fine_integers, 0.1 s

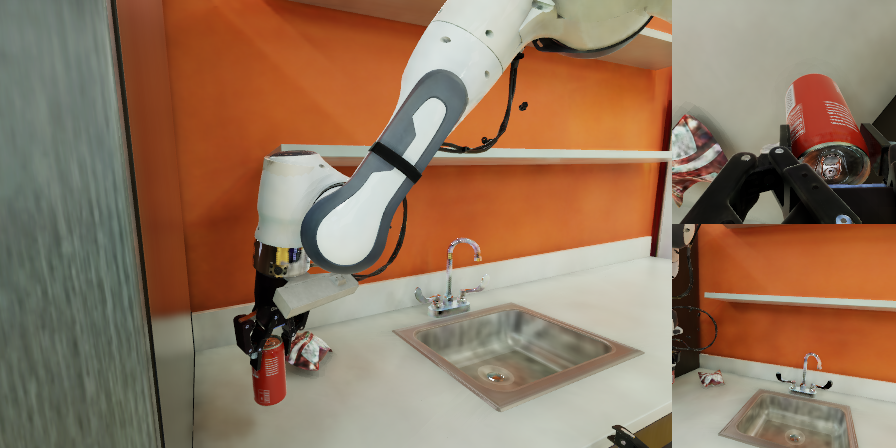R 484 373 254, 21 10 -97, -41 91 1, 57. Camera -44 462 547, 92 -38 -13, -38 -92 -3
48417,37303,25450,-6150,28441,850,5696

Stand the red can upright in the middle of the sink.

48384,37102,26086,-6176,28376,746,1663
